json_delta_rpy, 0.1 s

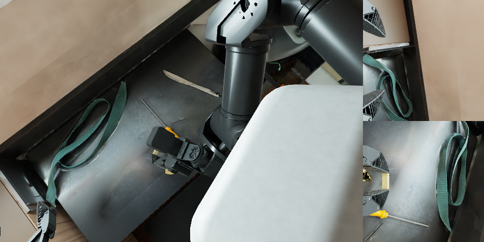R 301 30 53, 52 23 -82, 41 -91 0, 30. L 373 350 223, 78 -18 -60, -23 -97 0, 92. Camera 166 58 877, 18 -16 -97, -66 -75 0

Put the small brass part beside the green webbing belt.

{"right": {"position": {"x": -2.1, "y": 8.8, "z": 0.6}, "rotation": {"roll": 0.3, "pitch": -0.5, "yaw": 4.0}, "grip": 0.20}}
